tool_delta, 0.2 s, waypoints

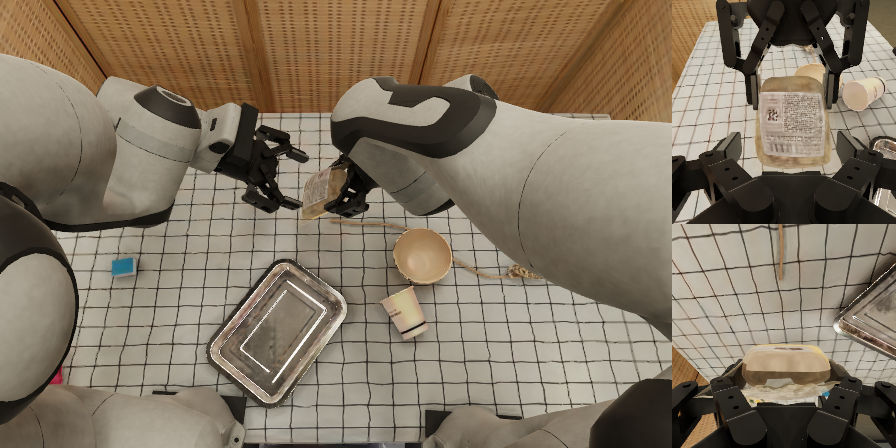R 0 690 353, -56 83 6, -9 1 -100, 68. L -59 685 363, 80 59 -7, -9 1 -100, 85. Camera 866, 1 93 38, 100 -1 0

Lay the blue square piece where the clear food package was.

R517503488500500500499 L465516452501489494477
